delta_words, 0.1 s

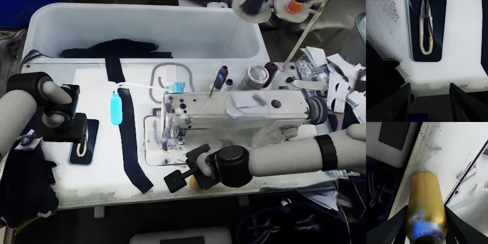R 126 733 188, 1 100 -1, -47 1 88, 39. L -222 685 263, 0 100 -1, 100 0 -3, 44. Camera 827, 9 90 43, 99 -10 0

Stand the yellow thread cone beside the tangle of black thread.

R left 2 down 8 away 3 tipaway 1 ccw 1 tipleft 1 close 39 L right 0 tipaway 0 open 1
